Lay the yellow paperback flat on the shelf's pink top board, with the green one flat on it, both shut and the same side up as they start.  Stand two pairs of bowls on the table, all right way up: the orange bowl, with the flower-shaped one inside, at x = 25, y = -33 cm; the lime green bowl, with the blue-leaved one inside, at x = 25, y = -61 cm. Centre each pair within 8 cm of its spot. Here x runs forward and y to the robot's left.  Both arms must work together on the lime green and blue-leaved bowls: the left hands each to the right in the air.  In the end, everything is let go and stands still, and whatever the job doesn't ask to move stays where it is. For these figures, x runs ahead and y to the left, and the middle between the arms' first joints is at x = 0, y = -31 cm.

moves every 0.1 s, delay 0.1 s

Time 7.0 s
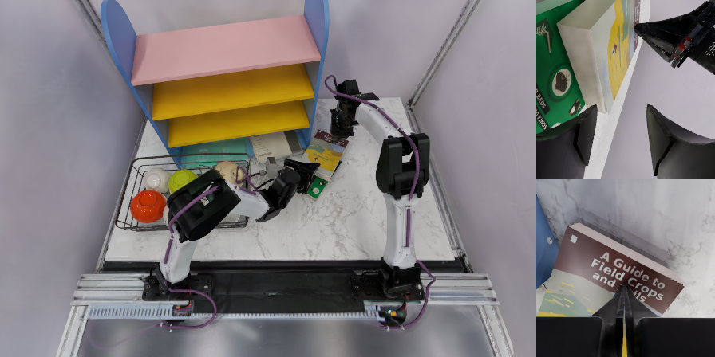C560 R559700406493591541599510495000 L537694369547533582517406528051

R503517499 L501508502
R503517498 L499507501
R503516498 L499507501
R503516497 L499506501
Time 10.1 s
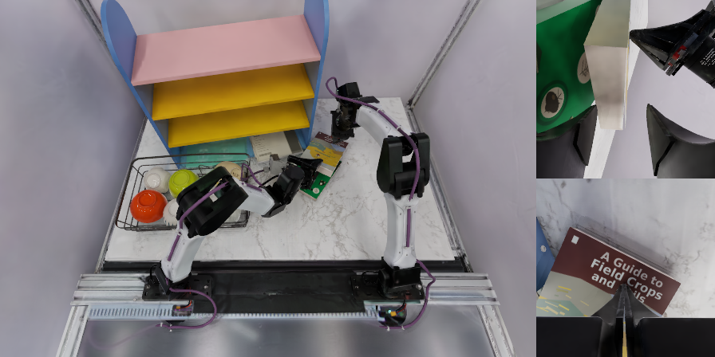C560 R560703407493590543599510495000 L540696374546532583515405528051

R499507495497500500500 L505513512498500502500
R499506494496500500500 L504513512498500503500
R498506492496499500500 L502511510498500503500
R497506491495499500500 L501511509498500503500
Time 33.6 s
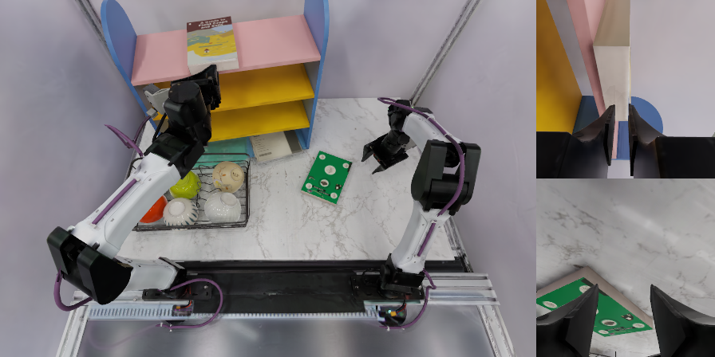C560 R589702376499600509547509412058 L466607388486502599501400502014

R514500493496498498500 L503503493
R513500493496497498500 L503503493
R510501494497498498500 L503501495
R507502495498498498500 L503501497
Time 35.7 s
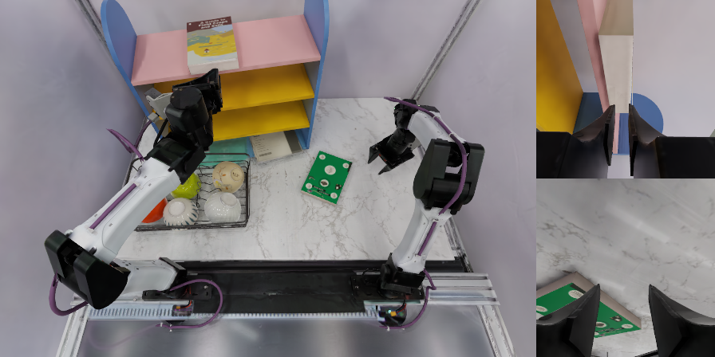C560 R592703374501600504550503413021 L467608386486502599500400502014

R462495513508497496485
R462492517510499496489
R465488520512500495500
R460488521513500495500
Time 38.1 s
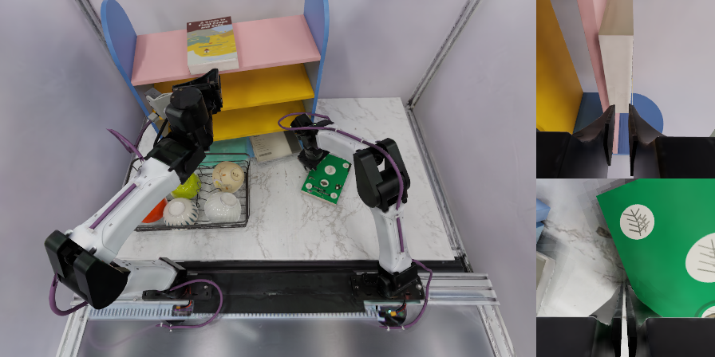C560 R536713383519593531570509429002 L467608386486502599500400502014

R523503500502506502500
R530503497500508502500
R534503492498509501500
R536503488496510500500
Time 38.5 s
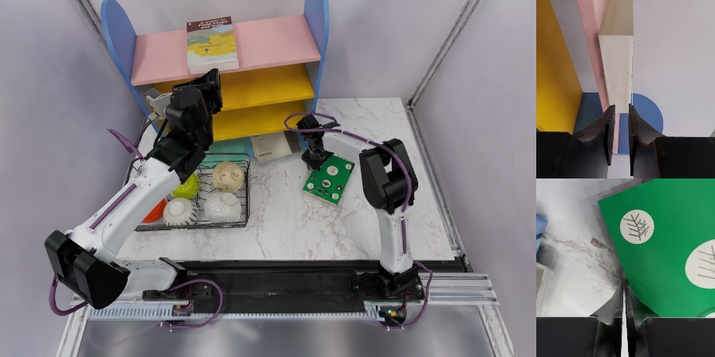C560 R541713383517593532565514426002 L467608386486502599500400502014

R535503485494510500500
R534504482493509500500
R535504480492509500500
R534503477492509500500
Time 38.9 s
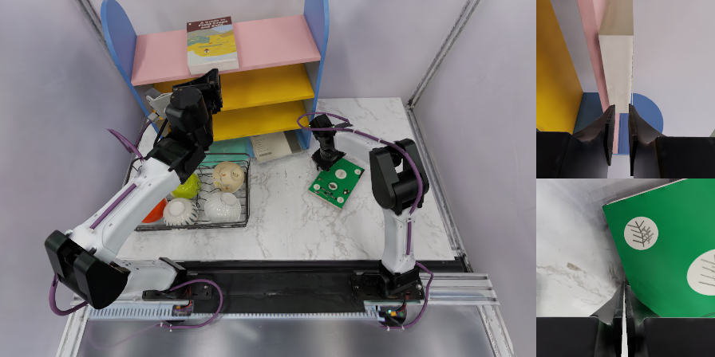C560 R548713382517594529560514421001 L467608386486502599500400502014

R533503475491509501500
R531503472491509501500
R530503471491509502500
R528502469490509502500
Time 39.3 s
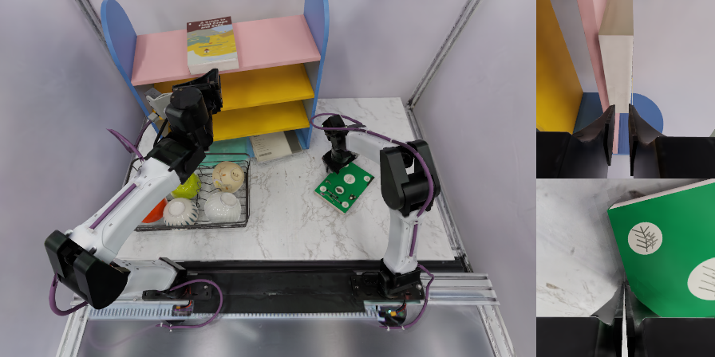C560 R556713379517595525552512416001 L467608386486502599500400502014

R527502469490509502505
R526502469490508502505
R526501468490508502505
R519501472491506502500
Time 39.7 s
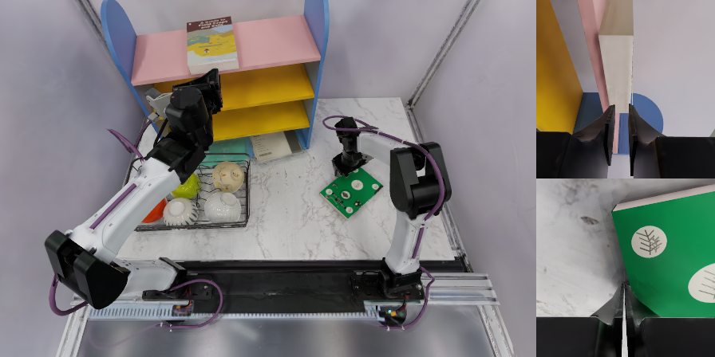C560 R564713374516597519545510411001 L467608386486502599500400502014

R511501477493504501500
R499489488494501500500
R491478496495500500500
R497470502494498501540
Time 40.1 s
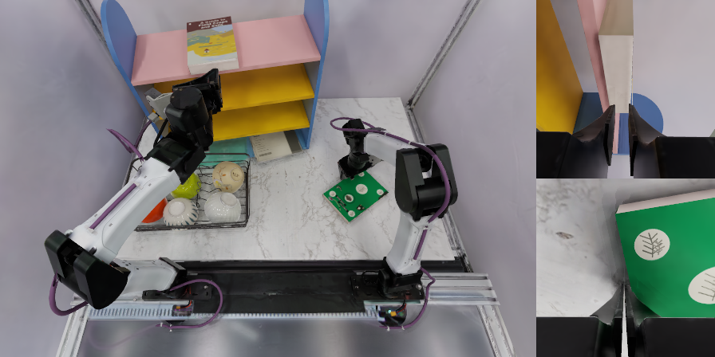C560 R567712371516598514541506409001 L467608386486502599500400502014

R504466510495497503540
R519477508494494505540
R533488499492491506520
R537496495492490506516
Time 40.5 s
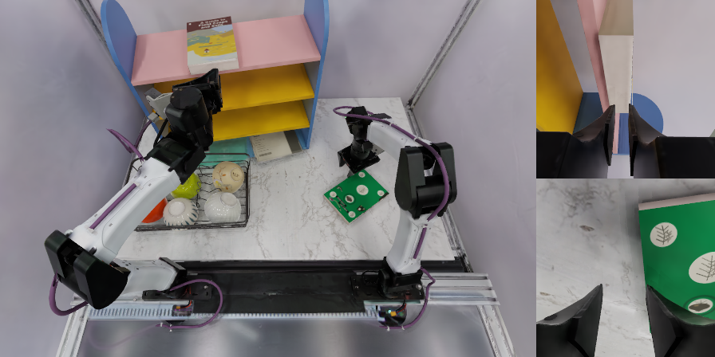C560 R570705374515598512543504410049 L467608386486502599500400502014

R537497496493487507506
R531494501495485508500
R528493504496485508500
R517493504498488507500
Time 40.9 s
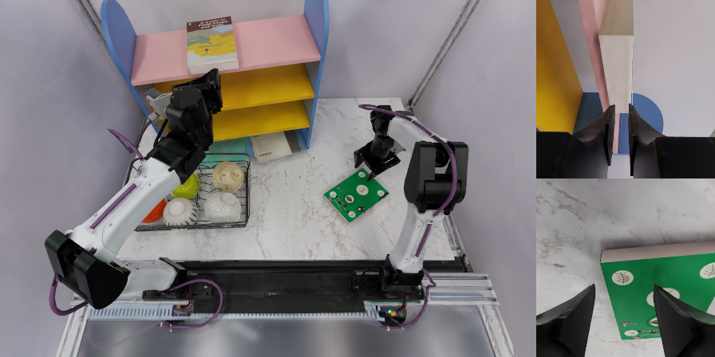C560 R586705372509600503551498414059 L467608386486502599500400502014

R515494503498490507500
R512494502498491506500
R512493504499491506500
R510493505500493505500
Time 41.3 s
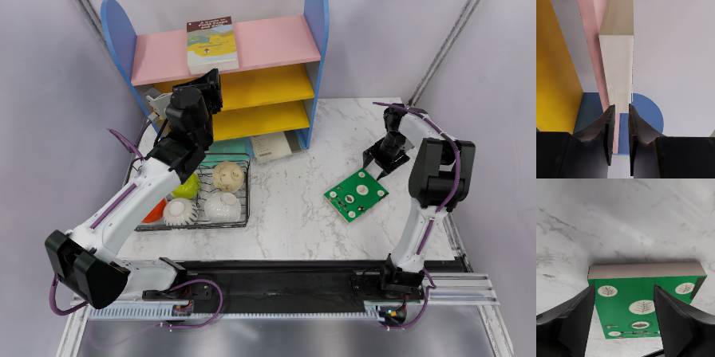C560 R591706372506600500556497417059 L467608386486502599501400502014

R509493504500494505500
R507493505500495504500
R505494505501495504500
R505494505501496504500
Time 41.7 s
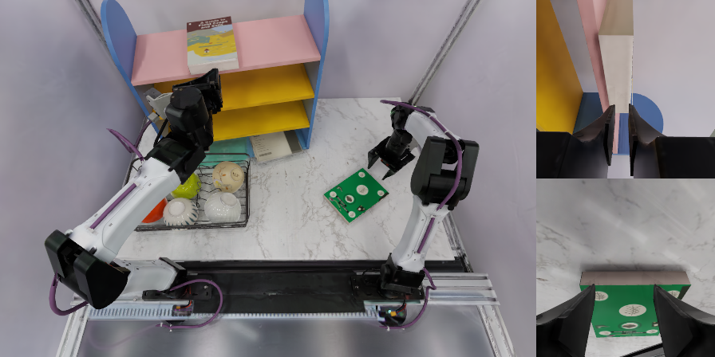C560 R596705372504600498561496420059 L467608386486502599500400502014

R505494504501496504500
R504494506501497504500
R501494506502498503500
R498494506502498503500
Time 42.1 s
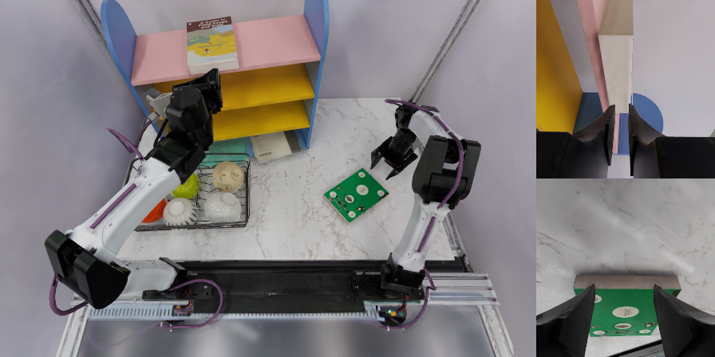C560 R598706372502600497562496422059 L467608386486502599500400502014

R497493506502499503500
R496493506502499503500
R497493506503500503500
R497495505502500502500
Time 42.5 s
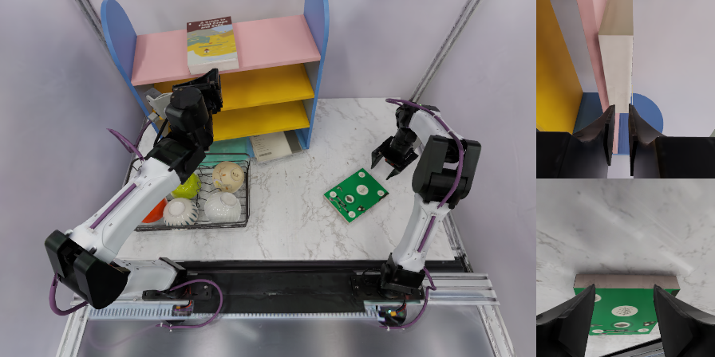C560 R598705372501600497563497423059 L467608386486502599500400502014

R498497503
R499497503
R500498502
hold
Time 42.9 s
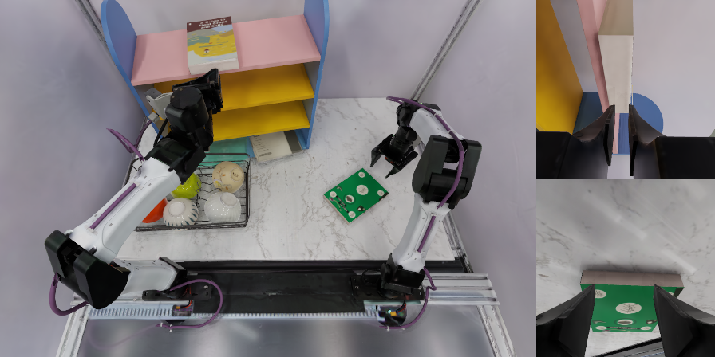C560 R597704373500600498563499423059 L467608386486502599500400502014

hold
hold
R501503497500502500500 L509511495498503502493
R503506494500504500500 L519521490495507503493
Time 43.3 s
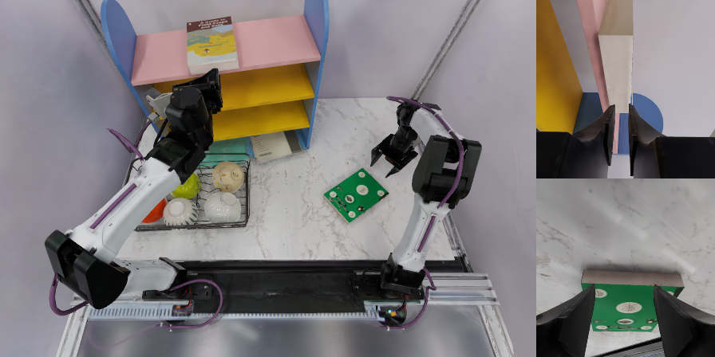C560 R597704373500600498563499423059 L467608386486502599500400502012

R504508491500506500500 L528532485493510505500
R503508492500505500500 L524531486493508505500
R502504497502505499500 L524535484493509506500
R501501502504504499500 L523533482494510506500
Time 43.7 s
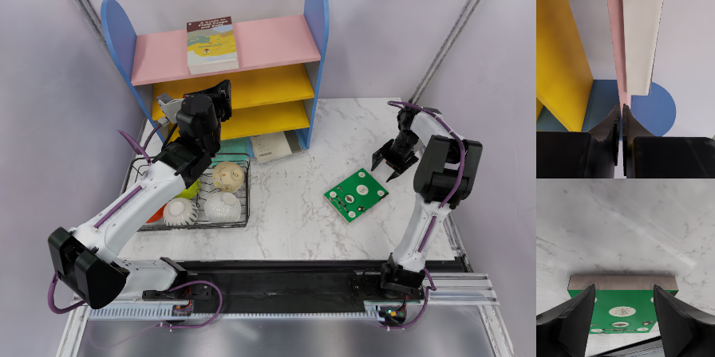C560 R598707370499600495561497421059 L474614384492506600503400506003

R501501502504504499500 L528539480493512506500
R501500502504503499500 L522529483494510505500
R501499503504503499500 L523526482495510504500
R501499503504503499500 L523528481495510505500
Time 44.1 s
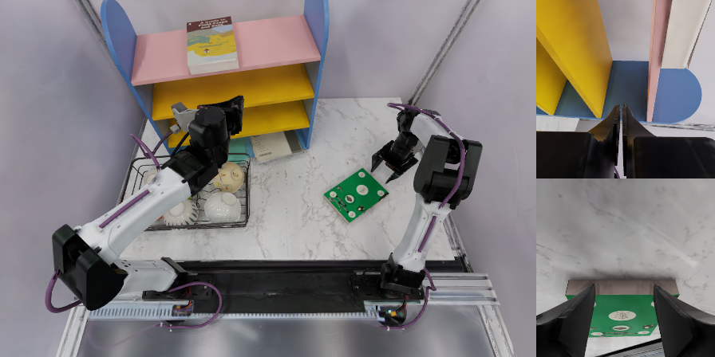C560 R598708370499600495561497421059 L481623380502512599509401512003

R500500502504503499500 L528537478493512506500
R500500501503503499500 L521530482495509505500
R500500502503503499500 L521529483495509505500
R501499503504503499500 L523532483495510506500
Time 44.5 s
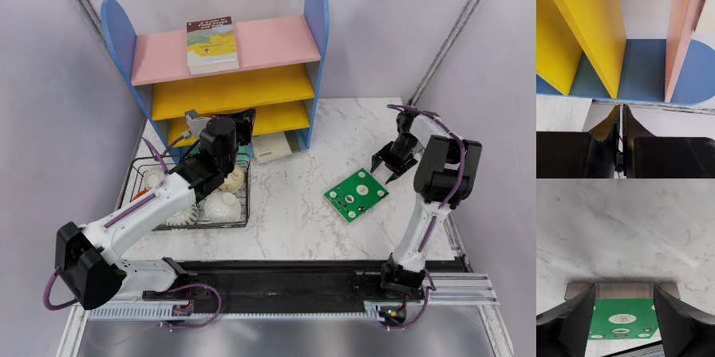C560 R598709370499600495561497420059 L488630375510517598513402516003

R501500503504503499500 L528539480494512507500
R500500502503503499500 L522534484495510506500
R500500502503503499500 L524535485494510506500
R500501502503503499500 L525536485494510506500
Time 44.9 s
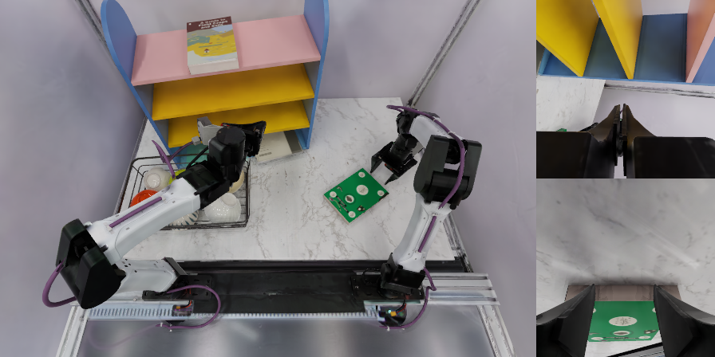C560 R598710370499600496560497420059 L496638371518523596520404519003

R500502502503503499500 L531542482494512507500
R500502501503502499500 L524537484495509506500
R500502501503502499500 L523537484495510506500
R500502501503502499500 L523534484495510505500
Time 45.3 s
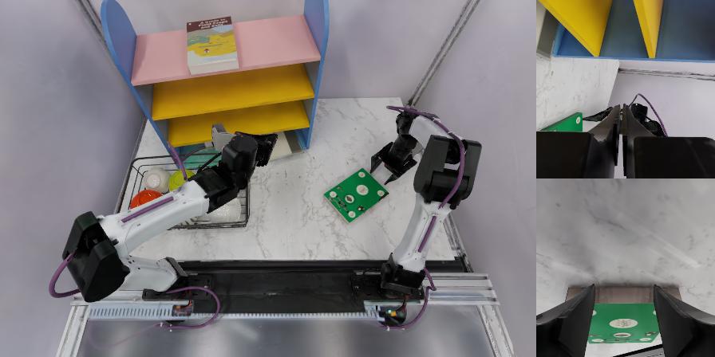C560 R598711370499600496560498420059 L503647367526529592526406522003

R501503502502502499500 L528538481495512506500
R501501502502502499500 L522534484495510505500
R501501502502502499500 L523536483495510506500
R501501502502502499500 L522535483495510505500
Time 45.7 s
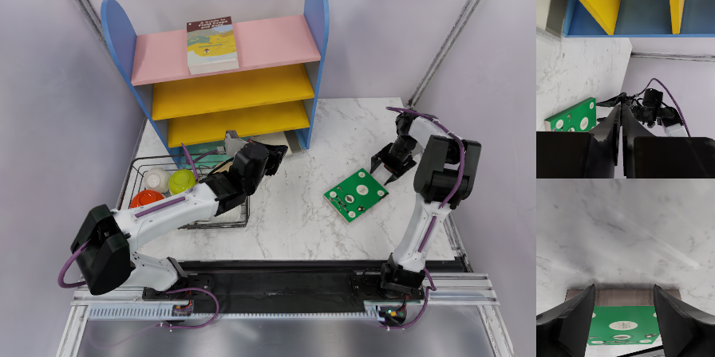C560 R598711370499600496560498420059 L510655363533535588532409524003

R501501502502502499500 L527539479495512506500
R501500502502502499500 L521534482496510505500
R501500502502502499500 L521535482495510505500
R500501501502502499500 L521535481495510504500
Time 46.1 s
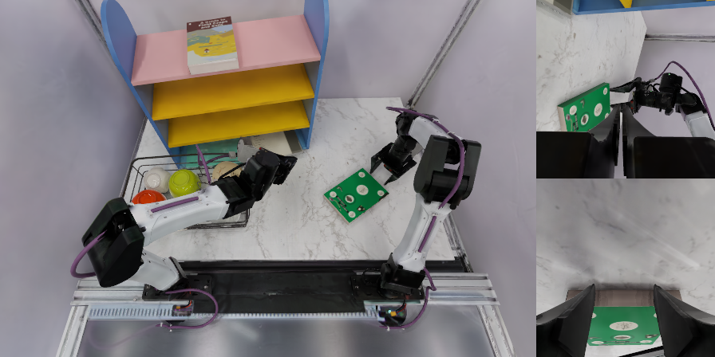C560 R598712370499600497560498420059 L517663359538540583538411525003

L526539479495512505500
L521532482496510504500
R501495502 L520533481496510503500
R501495502 L520532481496510502500
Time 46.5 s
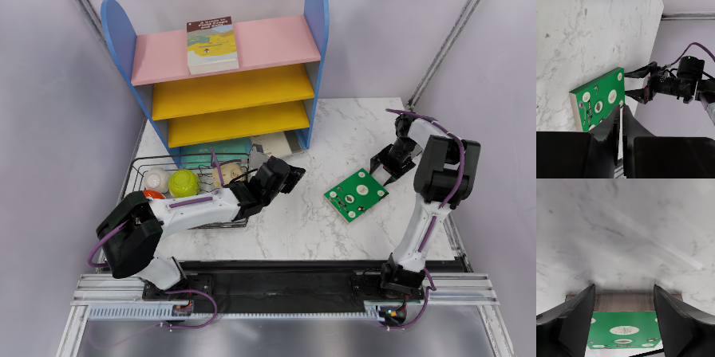C560 R598713370499600497558498419059 L524673354544546577544414526003

R501495501 L524537478495512502500
R501496501 L518533480496510503500
R501498500 L518533480495510502500
L519532479495510501500
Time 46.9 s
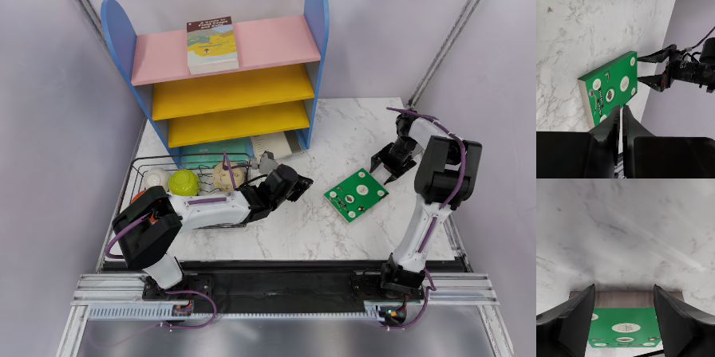C560 R598712371500600499558499419059 L530681350549551571548416526003

L523537477494511500500
L517532480495509501500
L517530480494508498500
L518527480494507496500
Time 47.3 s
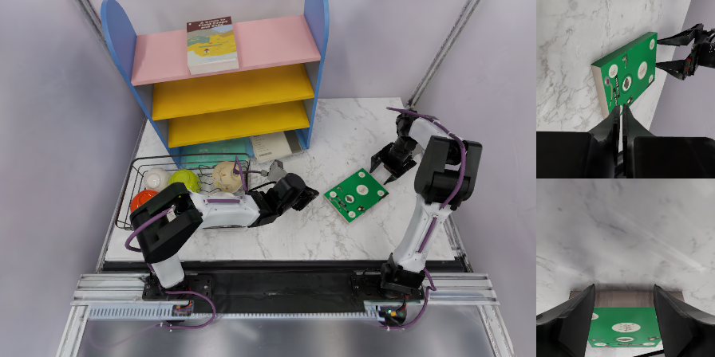C560 R598712371500600499558499419059 L535691345554556563553419527003

L521531479493508495500
L517529480493507496500
L514524482493505495500
L512516485494503493500
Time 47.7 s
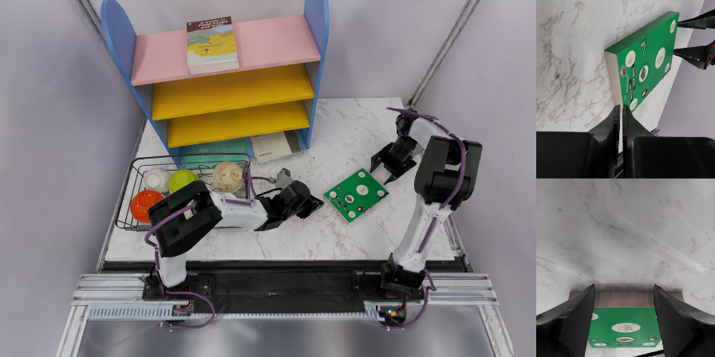C560 R598712371500600499558499419059 L541702340559559555554421528003

L512514486494503493500
L510516486494503494500
L507515487494502495500
L506512488495502496500
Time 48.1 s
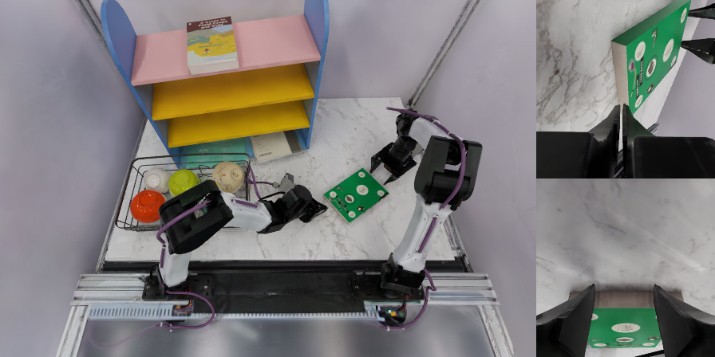C560 R598712371500600499558499419059 L544706338562559551551420530003

L505510489496502496500
L504510489496502496500
L504510490496501496500
L503510489496501497500
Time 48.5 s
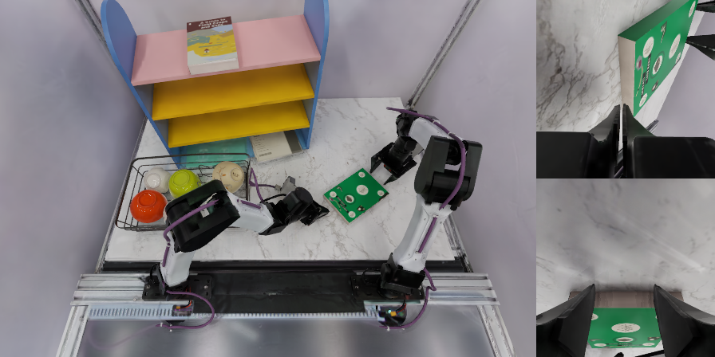C560 R598712371500600499558499419059 L545708337565559549550419531003

L502508490496501498500
L501506491497501498500
L500504493
L500503494
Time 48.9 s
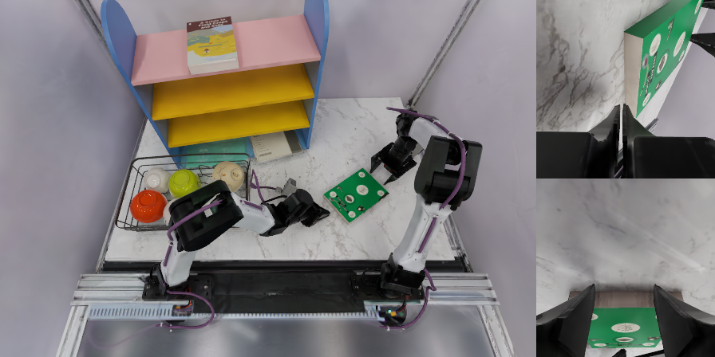C560 R598712370500600499558499419059 L546709336565559548549419532003

L499504494
L498504494
L498505494
L497505495
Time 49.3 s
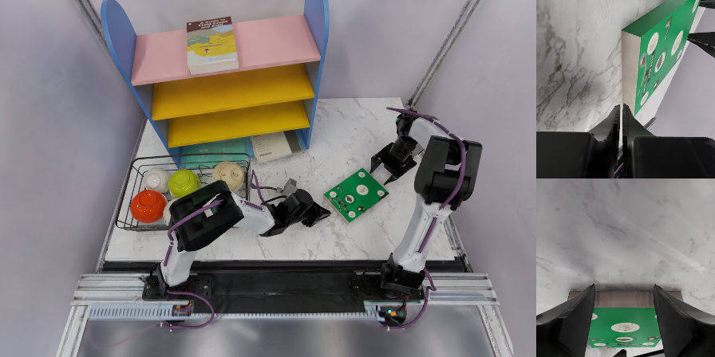C560 R598712370500600499558499419059 L546709336566558547548419533003

L498503497
L499501499
hold
hold
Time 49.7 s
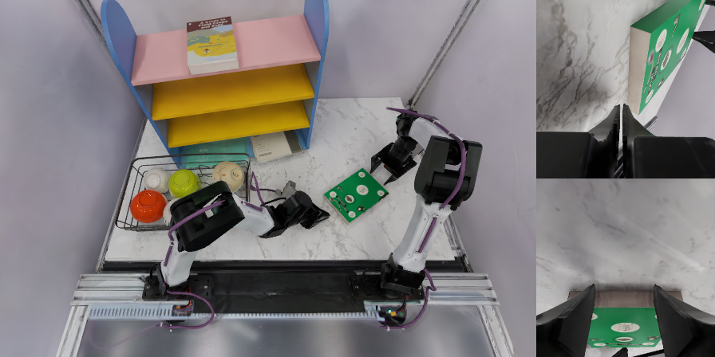C560 R598712370500600499558499419059 L546710335566559547548419534003

R498501499 L504509502501500499500
R496502498 L508518505503500497500
R495503497 L512517508502500497500
R493504496 L515509511502501498500
R493505495 L516502512502501501505
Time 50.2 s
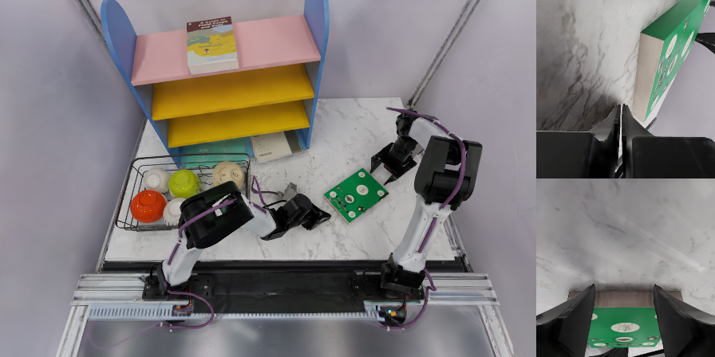C560 R598712370500600498558499419059 L548714336568556547545417533002

R493505496 L516503513501501502505
R494502500 L513503513501500503505
R494500502 L510503512501500504500
R495499504503501500500 L507503511500500504500
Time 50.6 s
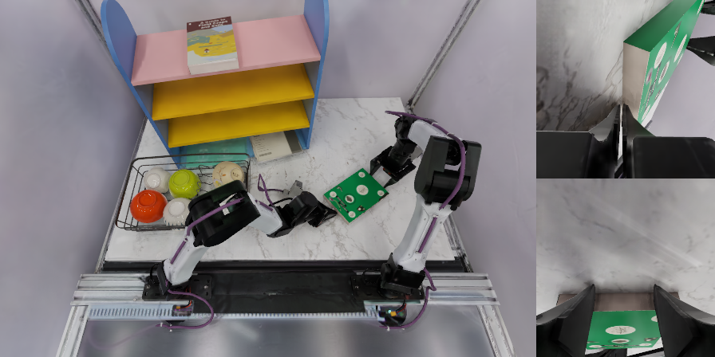C560 R598713368499600496558497419059 L554714338570554548543416532003

R495499504503501500500 L506504510500500504500
R495499503 L505504509501500504500
R495499503 L504503508501500503500
R494499501 L502499508501500504500
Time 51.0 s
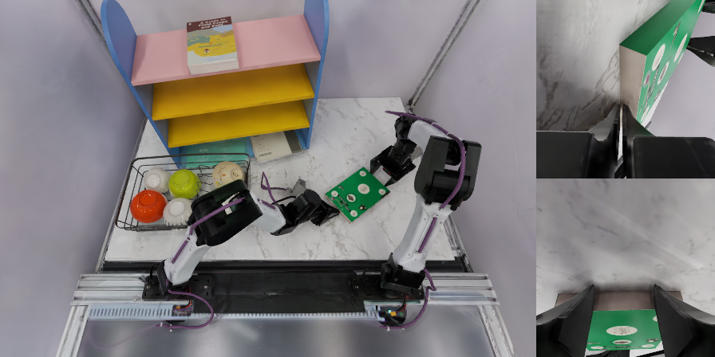C560 R598714369500600498558498418059 L556714339570554547543416533003

R494499500 L501494509501500504500
R494499500 L502490509501500504500
R494500498 L502486509501500503500
R494500497 L502482509501500503500
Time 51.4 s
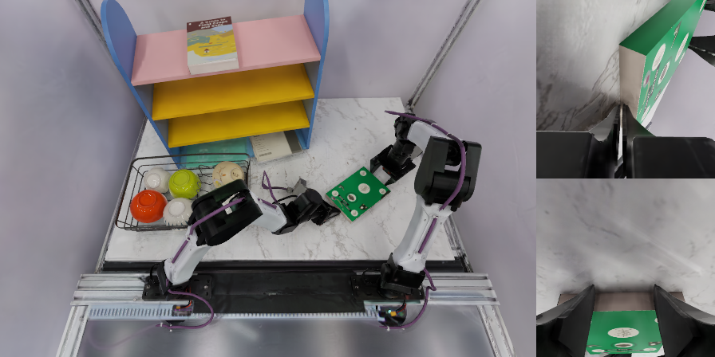C560 R598714370502600500558499418059 L556714339569555546545417533003

R494500497 L502479509
R494501496 L503475508
R494501496 L503472509
R495501496 L504468509503500500500
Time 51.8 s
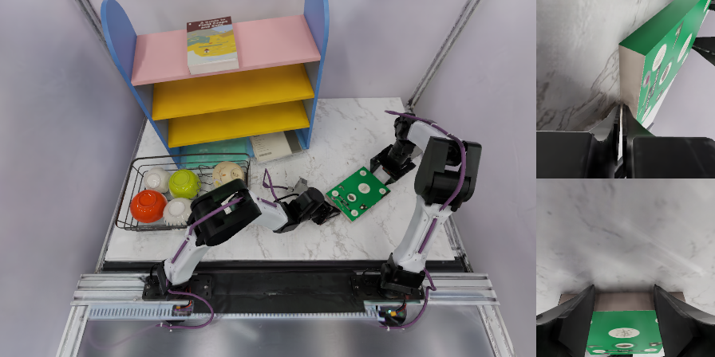C560 R598714370502600500558499418059 L556714339567558545547419534003

R496501496 L505464511504500499500
R497501497 L508460511504500498500
R498500497 L509456513505500496500
R499500497 L511452514505500495500
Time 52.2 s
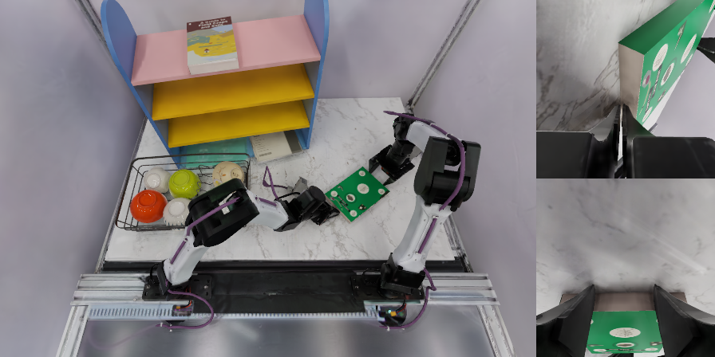C560 R597714370501600500557499418059 L555714339565562544550421536003

R500501497 L512448515506500494500
R501501498 L513445515506500493519
R501501498 L514443516507500492519
R501501498 L515443516508499490515
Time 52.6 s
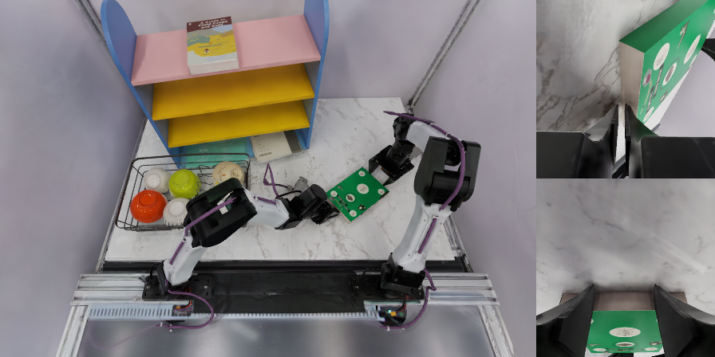C560 R597714370501600500557499418059 L554712338563565542554424537018

R499500497 L516446518509499489500
R499500497 L518444519513499482500
R499500497 L519441521517499476500
R499500497 L521439521521499471500
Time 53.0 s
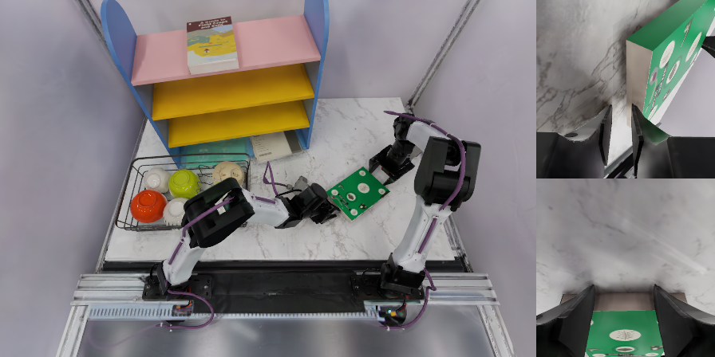C560 R597714370501600500557499418059 L554712338563565542554424536020

R499500497 L523436522523498467500
L525435524524498465500
L526435526525497463500
L525433526522497467500
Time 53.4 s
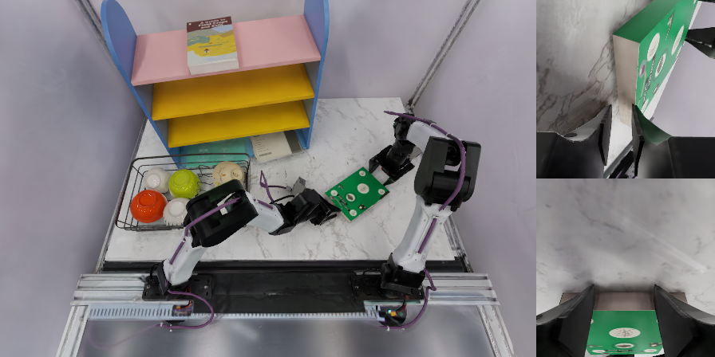C560 R597714369501600500557499418059 L555712338572552547544415528020

R497501497 L522432524519497472500
R494500496498499502500 L519432523516496477500
R493500496498499502500 L518433522514496478500
R492500495498499502500 L519432523517496474500
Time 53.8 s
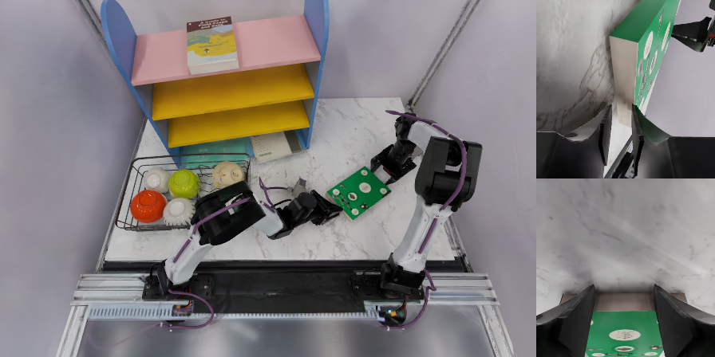C560 R599714370503600501557499418059 L557711339576542549536409522020

R492500495497499503500 L520432524521496469500
R491500494497499503500 L521431525524496464500
R489501492496499504500 L518432523521496468500
R487501490496499505500 L516428522518496472500
